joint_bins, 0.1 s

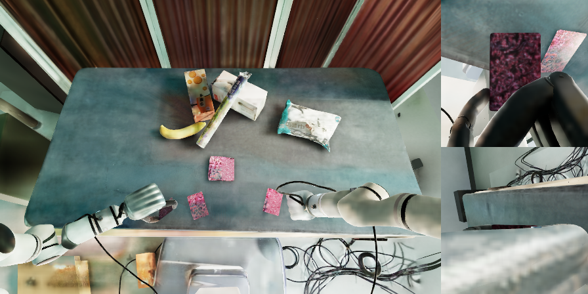R joints 69 -58 -2 -97 -56 -16 -68, 314 -320 80, -22 -71 -67, 9 67 -74, 54, tips -22 88 134, -31 132 144, -30 81 87, -46 85 74, -65 86 72. L joints -54 -83 33 -72 94 79 -4, 324 162 80, -23 -38 -89, 51 -83 22, 54, tips 6 87 136, 19 133 146, 23 83 92, 38 90 76, 56 92 67. Camera 194 -30 854, 42 1 -91, -2 -100 -2

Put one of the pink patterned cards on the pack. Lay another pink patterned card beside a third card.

134 120 127 143 132 109 129 110 128 128 128 128 128 128 128 128 128 128 128 128 128 128 128 124 129 129 131 128 125 109 111 128 128 128 128 128 128 128 128 128 128 128 128 128 128 128
